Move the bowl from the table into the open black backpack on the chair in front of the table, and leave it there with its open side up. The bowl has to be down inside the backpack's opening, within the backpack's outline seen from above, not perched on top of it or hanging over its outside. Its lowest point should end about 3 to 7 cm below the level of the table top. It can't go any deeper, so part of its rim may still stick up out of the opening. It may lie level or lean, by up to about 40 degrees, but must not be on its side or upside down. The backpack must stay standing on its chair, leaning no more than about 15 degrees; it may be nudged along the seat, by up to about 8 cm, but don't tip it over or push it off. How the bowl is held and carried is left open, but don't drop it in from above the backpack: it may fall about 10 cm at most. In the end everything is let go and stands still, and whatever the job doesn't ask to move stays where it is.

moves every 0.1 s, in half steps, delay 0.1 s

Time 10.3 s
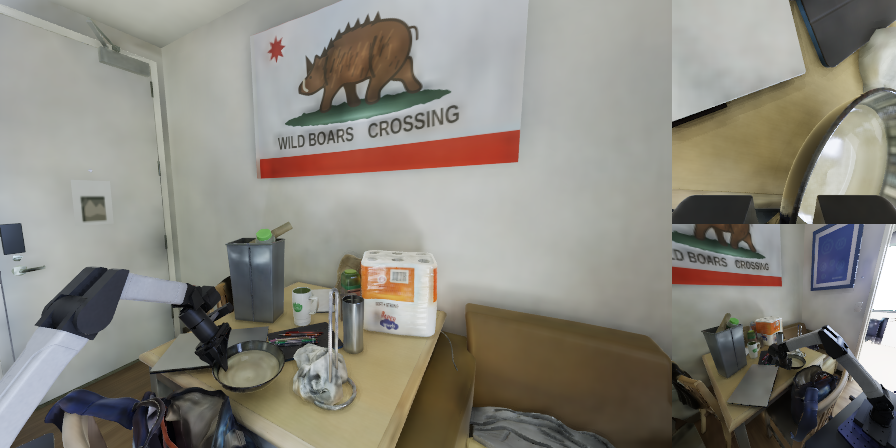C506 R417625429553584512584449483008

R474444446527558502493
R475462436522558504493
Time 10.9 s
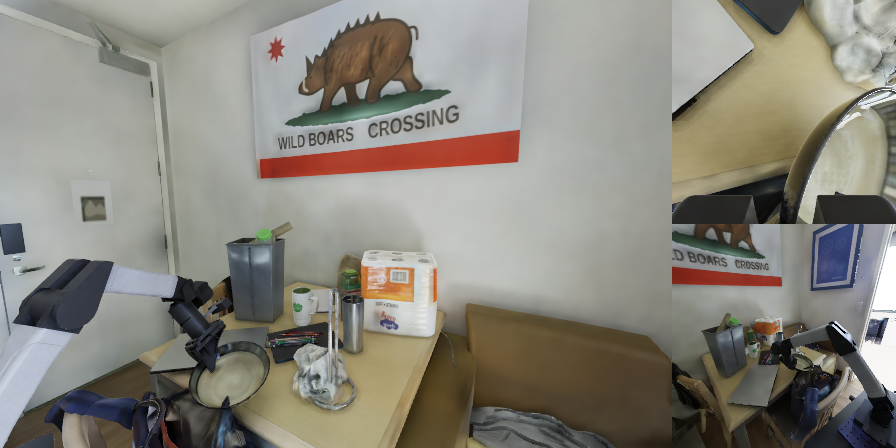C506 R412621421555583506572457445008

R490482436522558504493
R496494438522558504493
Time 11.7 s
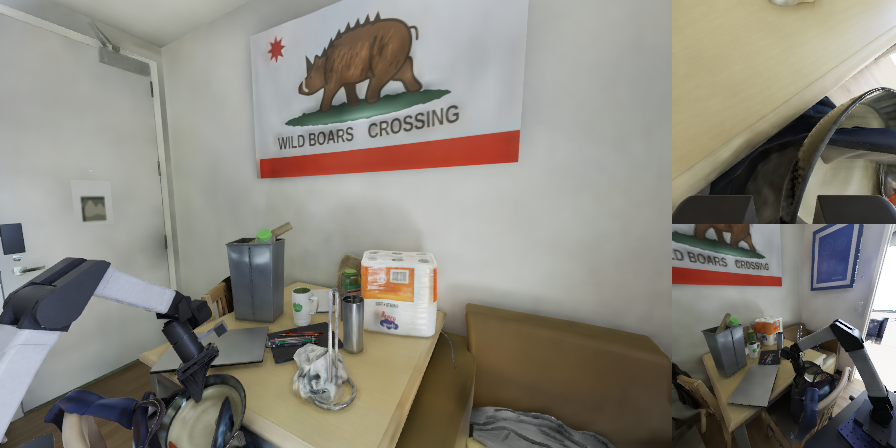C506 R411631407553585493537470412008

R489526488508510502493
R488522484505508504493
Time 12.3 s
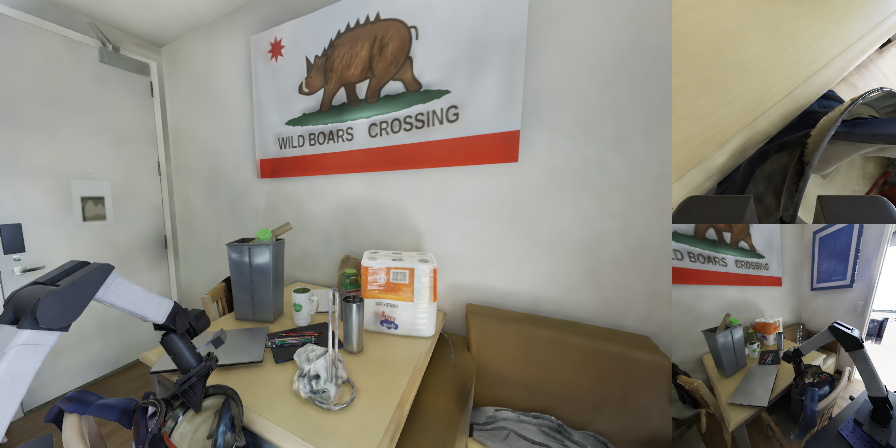C506 R410637406554584496533475409008

R489516482496504505493
R488520478494504507493
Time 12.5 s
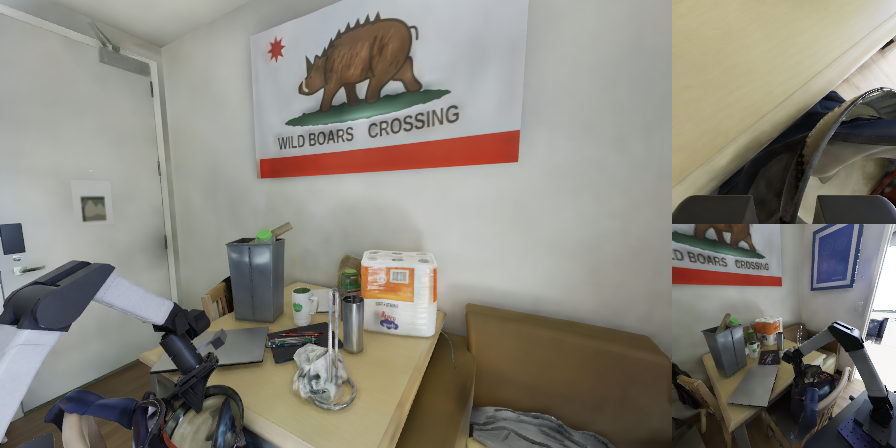C506 R411637407554584497533476409008

R488524478494504507493
R489524476494504507493
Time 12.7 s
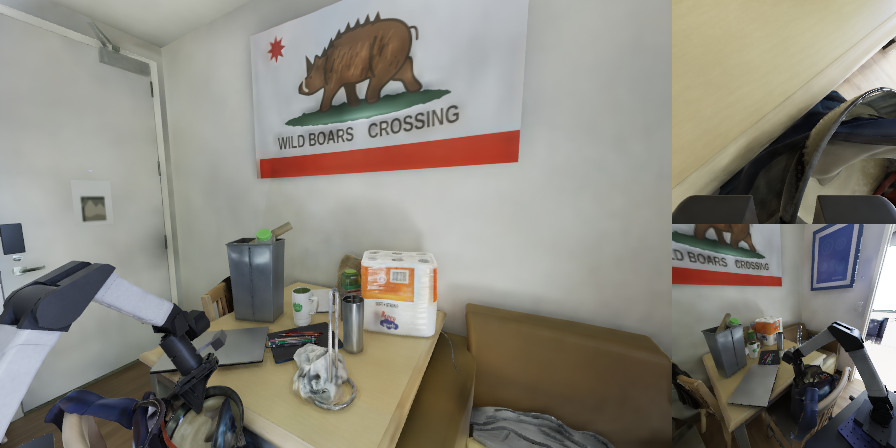C506 R411638407554584498533477408008

R489520476492504506493
R488516478491504508493
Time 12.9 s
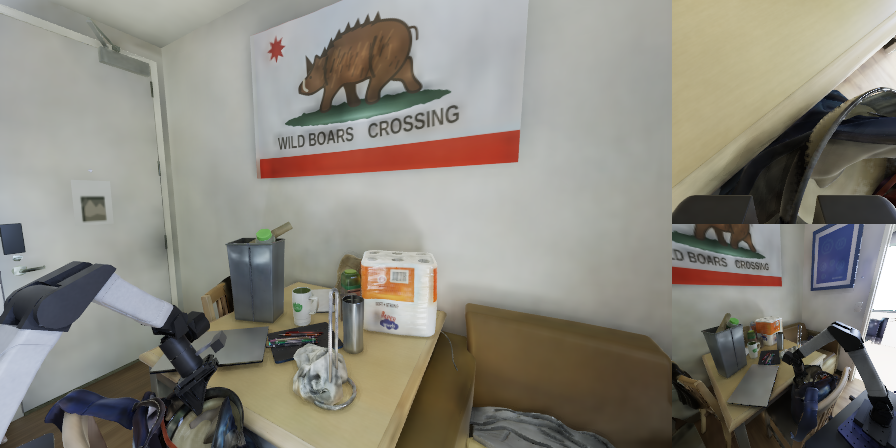C506 R410639407554584498532477408008

R488512478491504508493
R488510478492504506493
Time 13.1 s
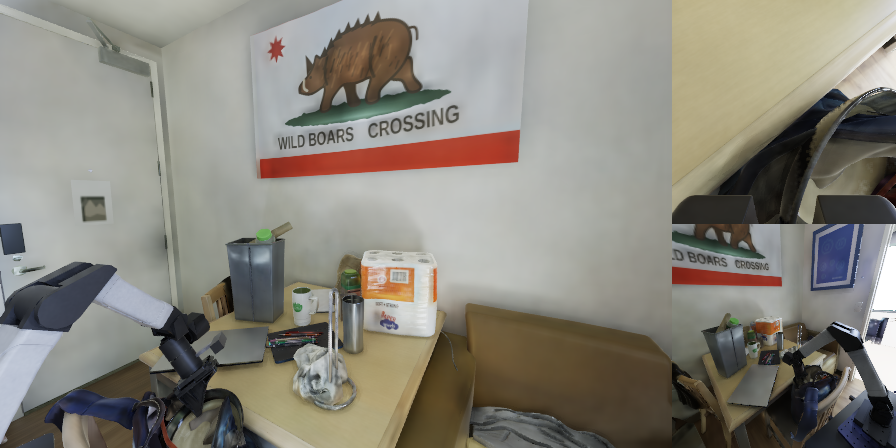C506 R410640406554584498532477408008

R487508479492502506493
R487508479492502506493
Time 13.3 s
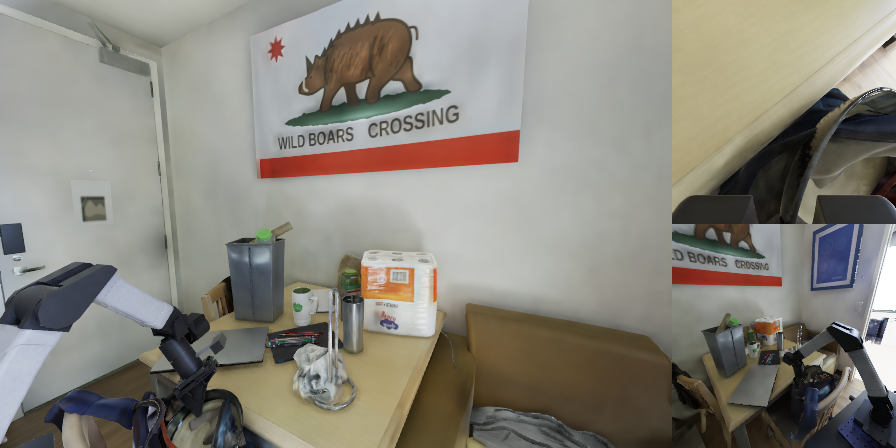C506 R410640406554584498532477408008

R489508480492502506493
R491508483494502507493
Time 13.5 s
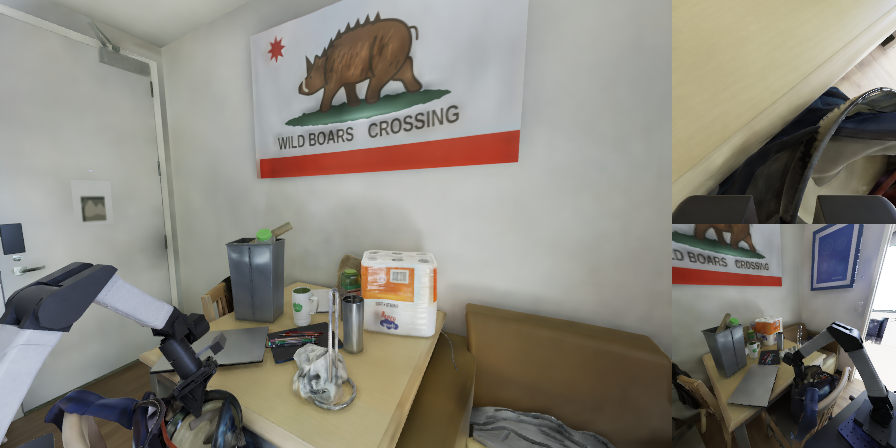C506 R410640406554584496531476408008

R493506488496500505493
R493502494
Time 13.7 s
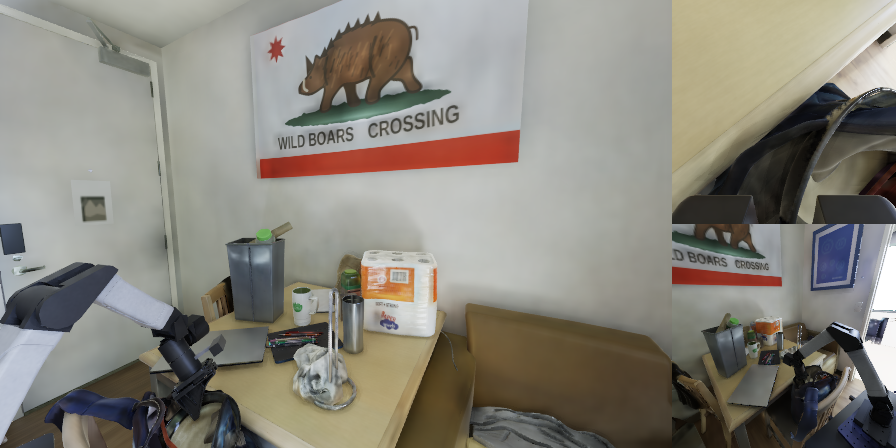C506 R409640404553585495531475408008

R496500499
hold
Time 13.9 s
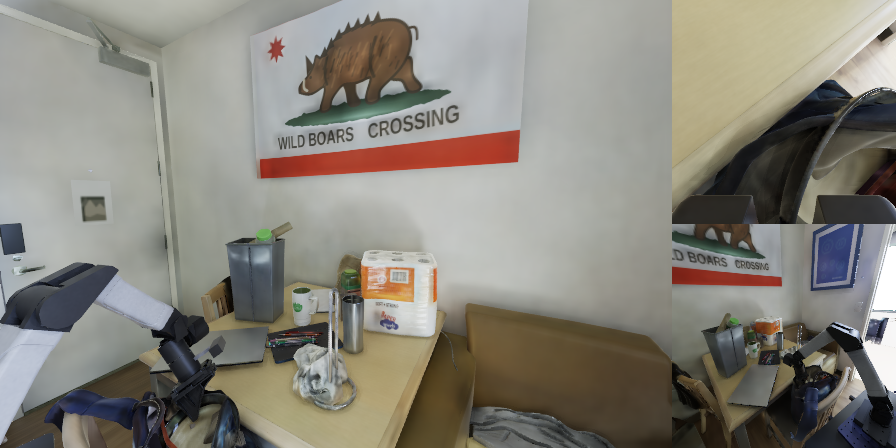C506 R409641404552585495532475408008

hold
hold
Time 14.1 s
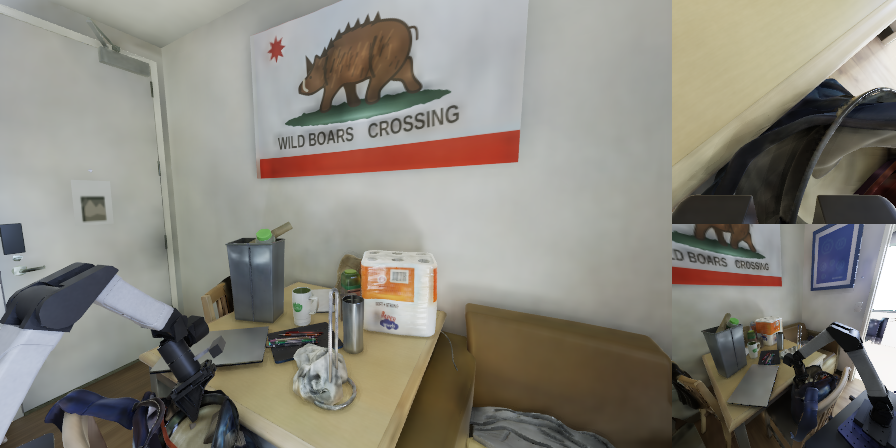C506 R409641404552585494532475409008

hold
R500498500500500500524
R500498500500500500524
R500498500500500500521
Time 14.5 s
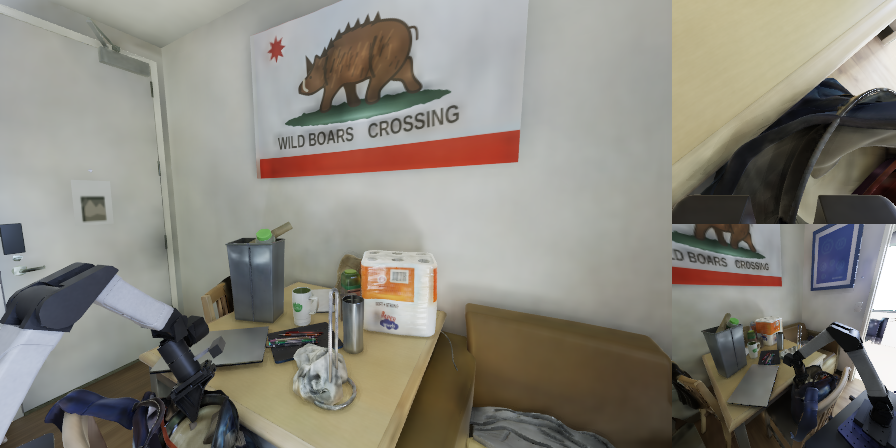C506 R409641403552585494532474409021

R498500506
R497500510
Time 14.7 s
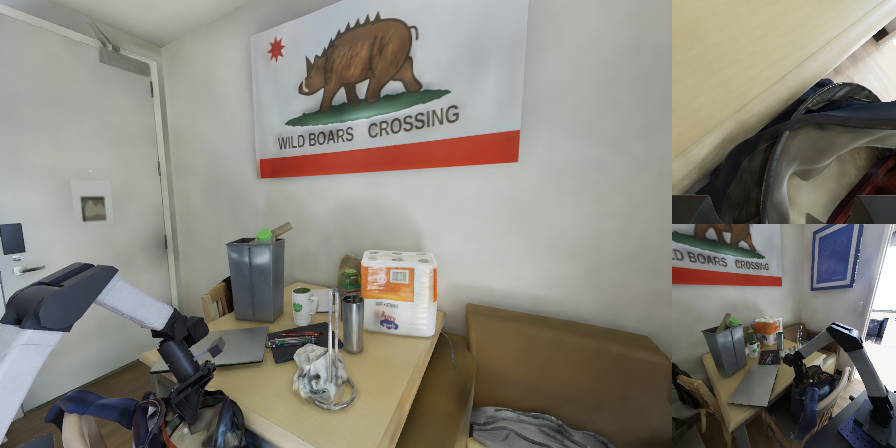C506 R409641403552585493532473409032

R497500510
R497500510
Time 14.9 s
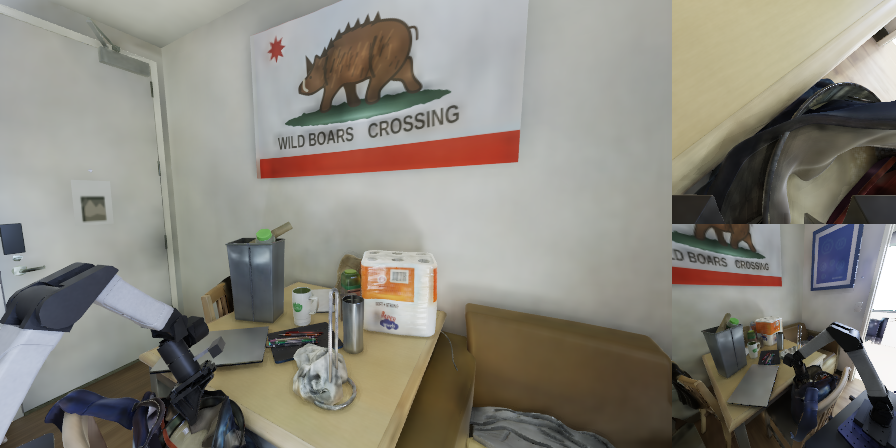C506 R409641403552585493532473409031

R500500508
R491480510
R483458509
R474428511
R465402510
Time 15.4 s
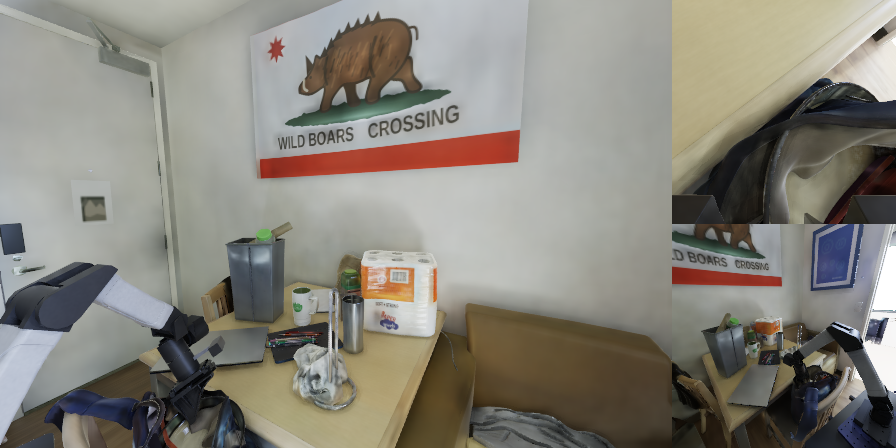C506 R408639403552585492532472409031

R466388509504500499540
R466390502502502501540
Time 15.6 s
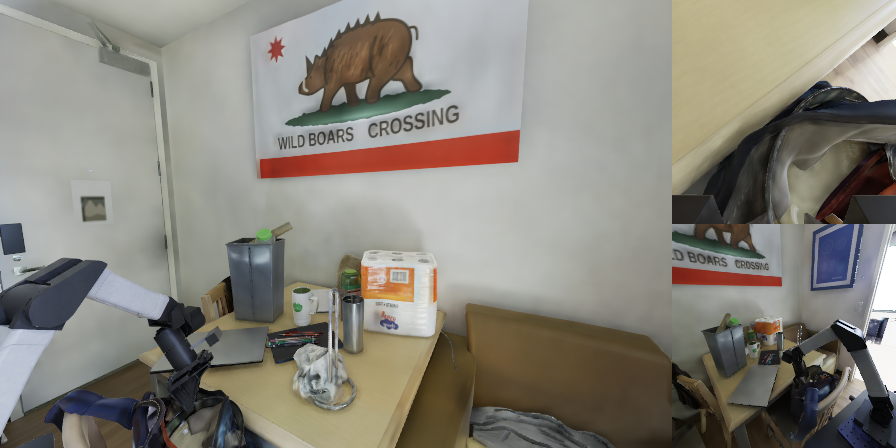C506 R406631405552585494533474409037

R471406493498504501530
R474422488496504501508
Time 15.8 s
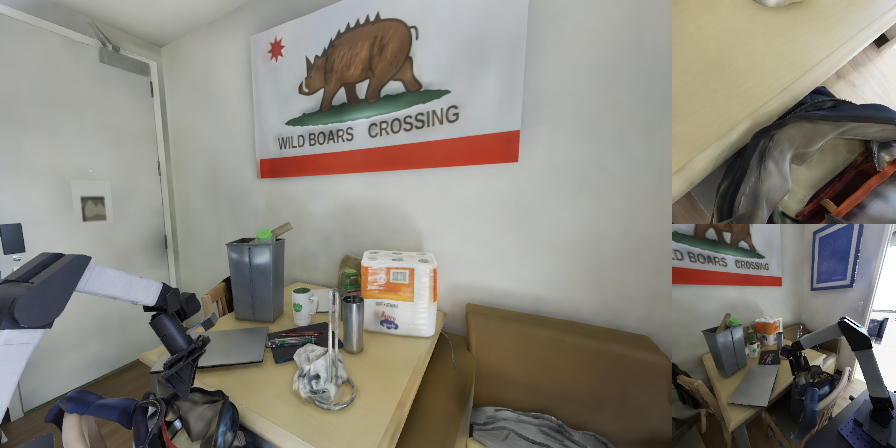C506 R404622406552585497533476409070

R482452484496504501500
R488474484
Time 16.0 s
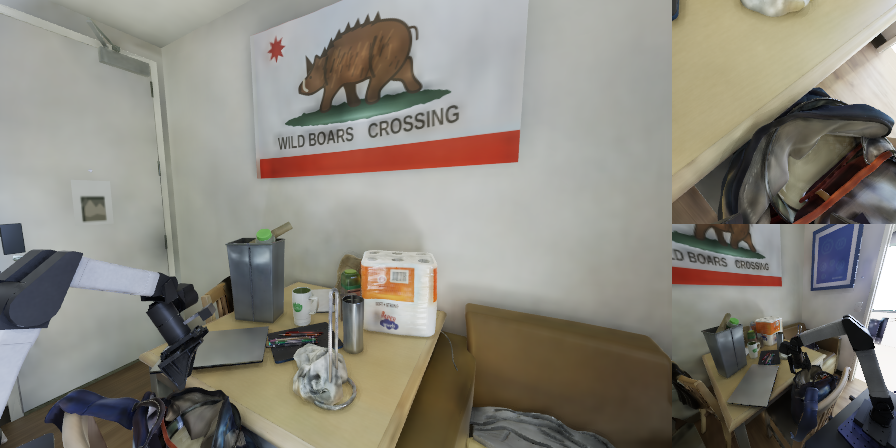C506 R403617406552585496533475409075

R493488489
R497492497
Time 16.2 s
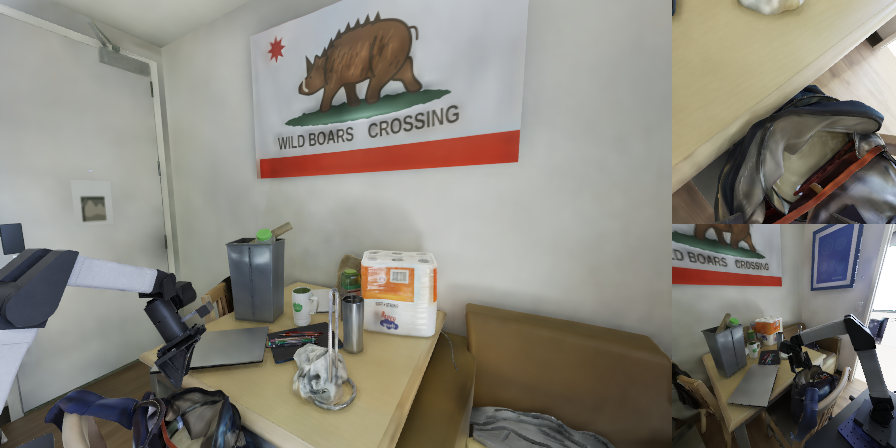C506 R402615405552585494533474409074

R498492501
R498492506
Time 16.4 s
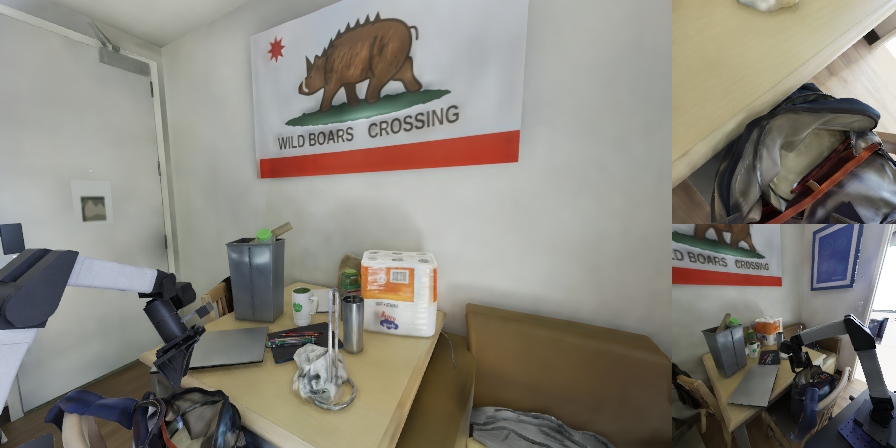C506 R402615404551585493532473409074

R498492506
R500492506
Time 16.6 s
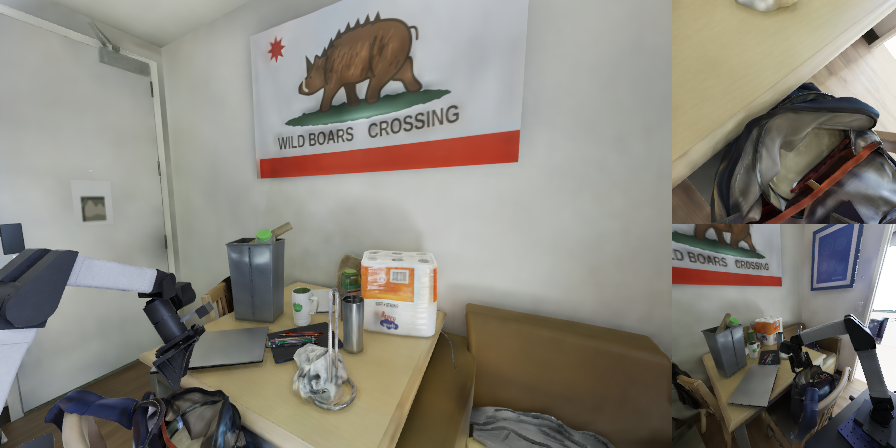C506 R401615404552585493532473409074

R501494504
hold
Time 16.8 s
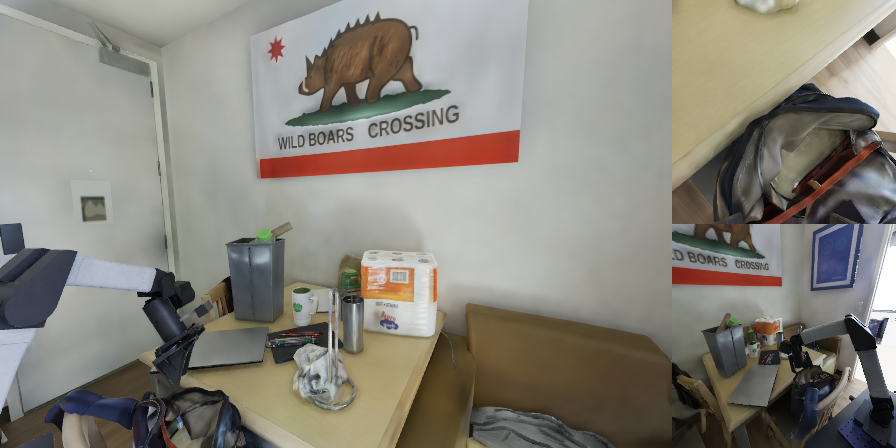C506 R401614405552585494532474409074

hold
hold
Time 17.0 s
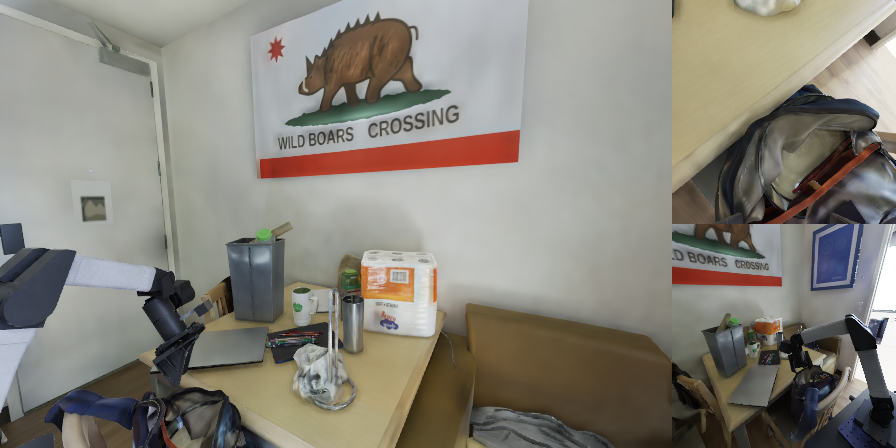C506 R401614405552585494532474409074

hold
hold
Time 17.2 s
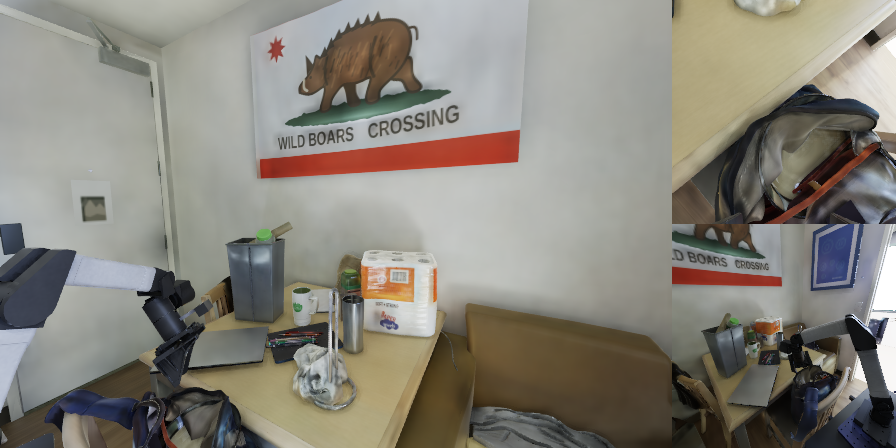C506 R401614405552585494532474409074

hold
hold
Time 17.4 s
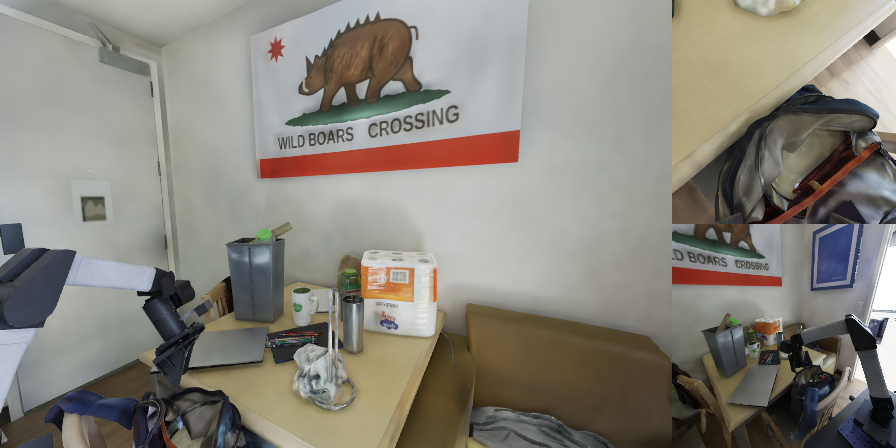C506 R401614405552585494532474409074

hold
hold
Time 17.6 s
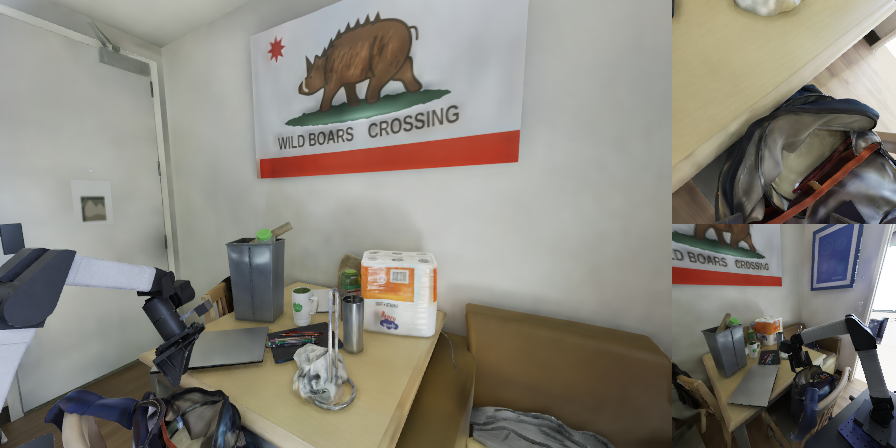C506 R401614405552585494532474409074

hold
hold
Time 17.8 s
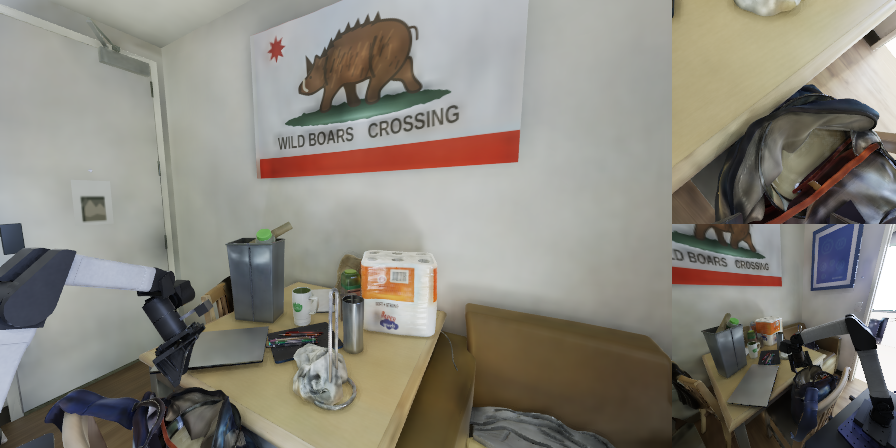C506 R401614405552585494532474409074

hold
hold
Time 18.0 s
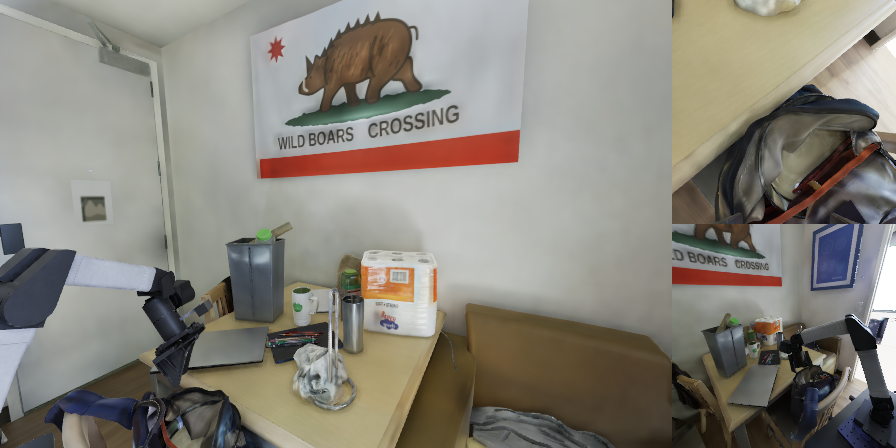C506 R401614405552585494532474409074

done
